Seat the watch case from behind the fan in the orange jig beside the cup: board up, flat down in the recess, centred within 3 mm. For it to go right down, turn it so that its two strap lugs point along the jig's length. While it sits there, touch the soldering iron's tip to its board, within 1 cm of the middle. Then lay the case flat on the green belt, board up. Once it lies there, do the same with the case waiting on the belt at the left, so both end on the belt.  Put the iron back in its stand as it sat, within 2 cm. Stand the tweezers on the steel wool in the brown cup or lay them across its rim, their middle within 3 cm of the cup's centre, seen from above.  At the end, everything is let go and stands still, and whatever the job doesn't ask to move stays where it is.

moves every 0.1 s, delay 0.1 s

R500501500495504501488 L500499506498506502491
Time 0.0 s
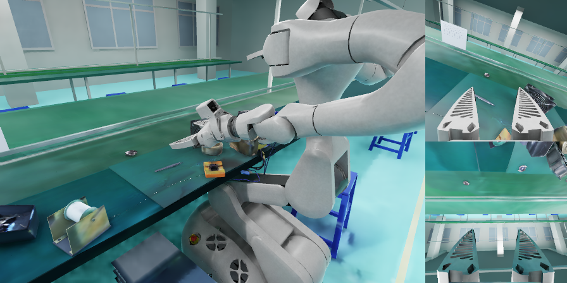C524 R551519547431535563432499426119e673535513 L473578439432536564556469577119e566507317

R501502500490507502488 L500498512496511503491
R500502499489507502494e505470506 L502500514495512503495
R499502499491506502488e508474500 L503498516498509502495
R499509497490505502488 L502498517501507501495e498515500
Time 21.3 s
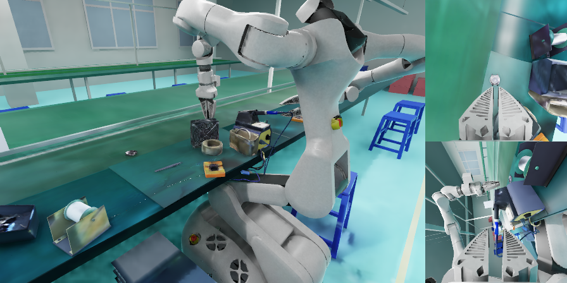C524 R576569492406514469519597488040e692519464 L497594526508600506583497444010e488472450

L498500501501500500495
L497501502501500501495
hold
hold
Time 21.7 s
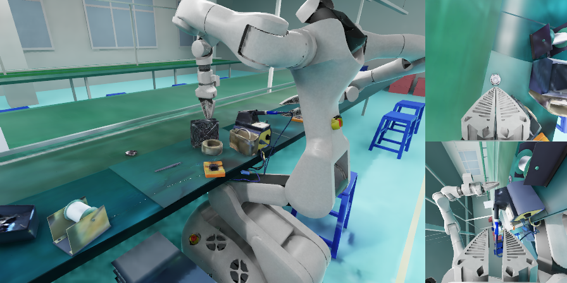C524 R576569492406514469519597488040e692519464 L496594526507600506583497444000e488472450

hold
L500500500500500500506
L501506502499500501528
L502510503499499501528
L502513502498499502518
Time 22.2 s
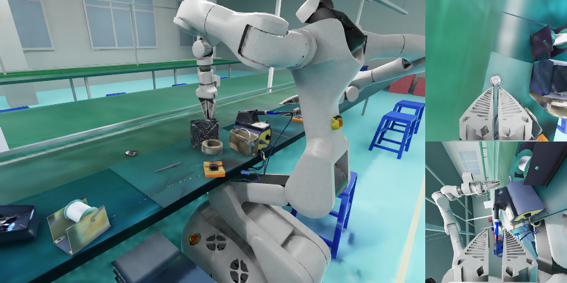C524 R576569492406514469519597488040e692519464 L497595528507600506583498444018e489473451

L500512501498499502500e514502511
L500511500498499502500e516500510
L500506505
L500505503500500502500
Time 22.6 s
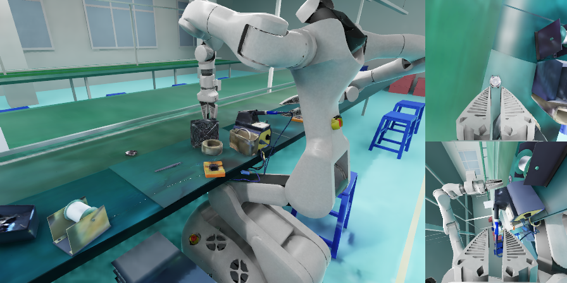C524 R576569492406514469519597488040e692519464 L497599528505600504584498446027e494474455

L500506501499500502529
L501507500498500501529e513501508
L500507499498499501516e513501508
L501503503
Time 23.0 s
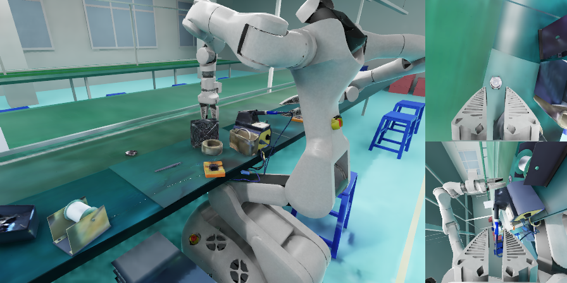C524 R576569492406514469519597488040e692519464 L498602529503600502584498446054e497475457

L499504502
L499505502499500502500
L500506501e511502506
L500506499
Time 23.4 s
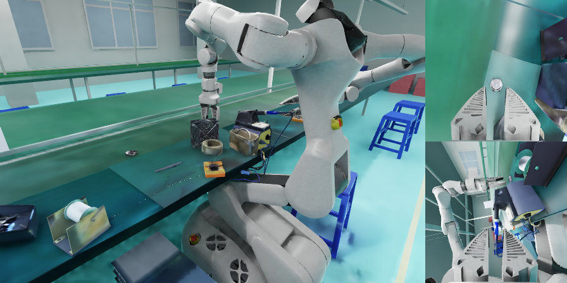C524 R576569492406514469519597488040e692519464 L498604530502600502584499446055e499476459

L501504502
L499504502499499501500
L500506501
L500506499499500502500
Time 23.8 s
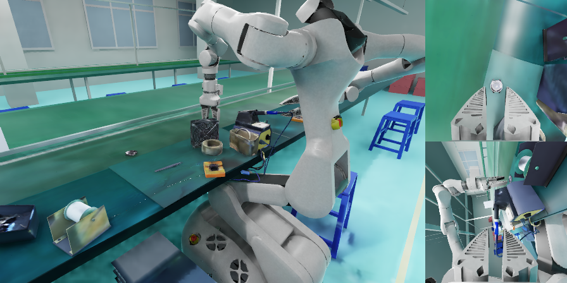C524 R576569492406514469519597488040e692519464 L498605531502600501585499447055e502477460

L498506498
L498504498
L499502498e506500503
L498501499e506500502
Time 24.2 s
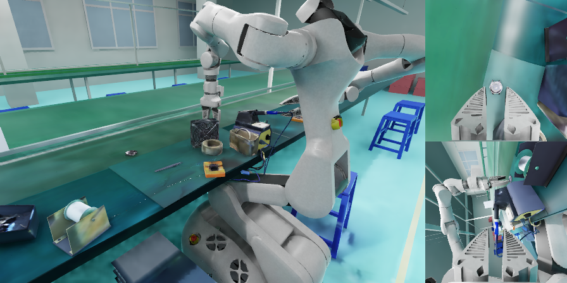C524 R576569492406514469519597488040e692519464 L499607530500600501585500447055e503479461

L498498502
L498499501
L498499501
hold
hold
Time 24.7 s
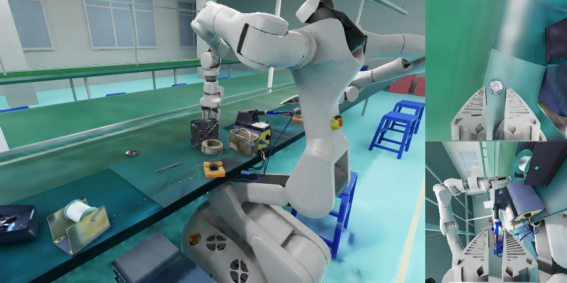C524 R576569492406514469519597488040e692519464 L499607530500600501585500447055e504478462

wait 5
L500503500
L500506499
L500508499
L500509499
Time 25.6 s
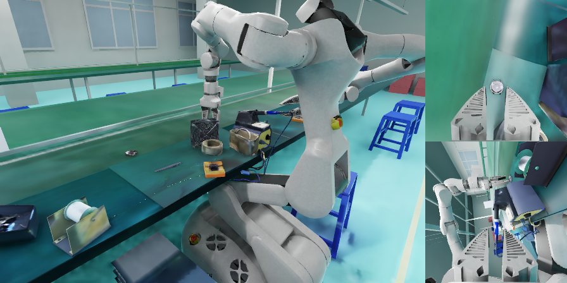C524 R576569492406514469519597488040e692519464 L498608531500600501584501446055e504479462

L500509499
L500509499
L500508499
L500508499
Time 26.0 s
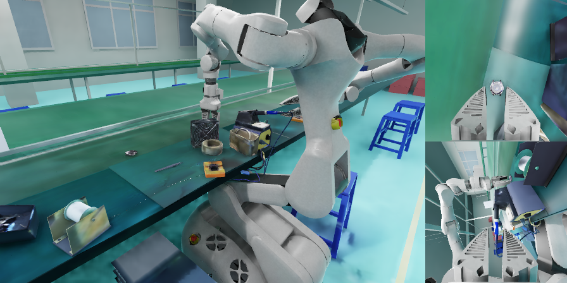C524 R576569492406514469519597488040e692519464 L498610530500600501584501446055e504480462

L500507500
L500507500
L500506500
L500505499
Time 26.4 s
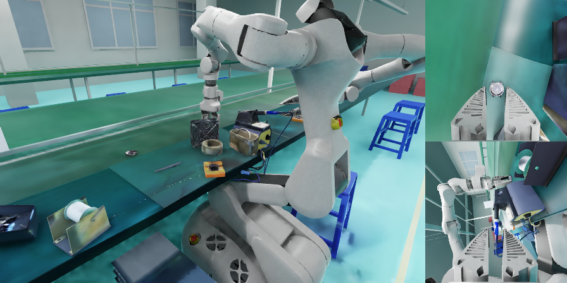C524 R576569492406514469519597488040e692519464 L498613530500600501585500447055e504482463

L500504500
L501504499
L501503499
L501503499
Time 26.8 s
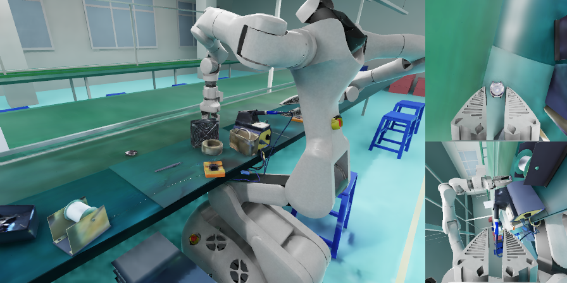C524 R576569492406514469519597488040e692519464 L498613531500600501585501447055e504482463

L501502499499500500495
L501502499499500500495
L501502499500500500492
L501502498500500500492
L503501499500500499492
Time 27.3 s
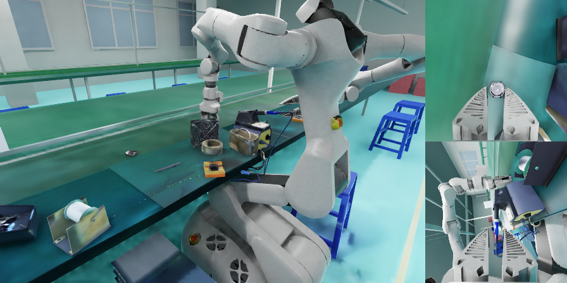C524 R576569492406514469519597488040e692519464 L497614530499600500584501446045e504483463

L502500500500500499492
L502500500500500499492
L501500501500500500492
L500500500500500500495
